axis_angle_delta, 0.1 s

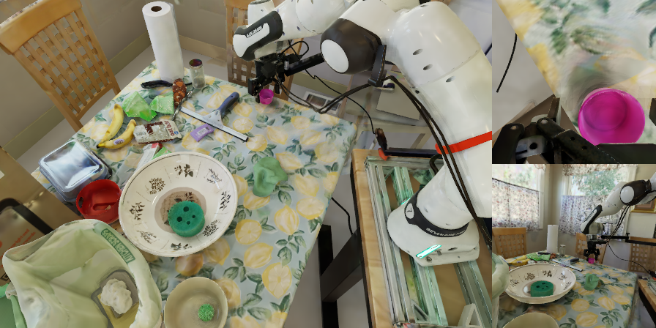R 408 -526 18, -13 15 -98, 79 61 -1, 88. Camera 423 351 812, 4 -58 -82, -100 -8 0

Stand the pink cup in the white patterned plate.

position: 0.5 -0.3 0.0; rotation: -0.70 -0.68 -0.22 1.8; gripper: 4.8
